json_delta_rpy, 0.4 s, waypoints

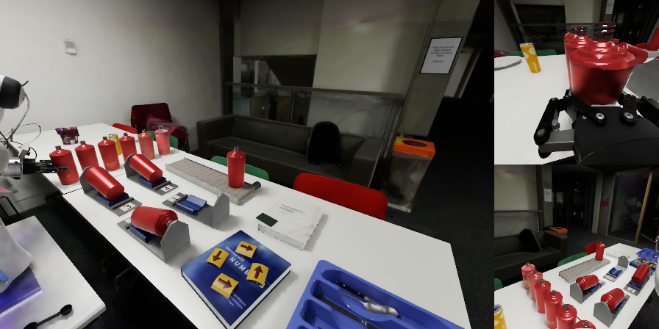R 305 557 93, 95 -15 -26, -15 -99 0, 83. Camera 107 -782 570, 72 56 -41, 62 -79 2

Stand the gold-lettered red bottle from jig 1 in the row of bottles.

{"arm": {"position": {"x": 0.3, "y": 0.6, "z": 0.1}, "rotation": {"roll": 0.0, "pitch": -0.3, "yaw": -0.1}, "grip": 0.55}}
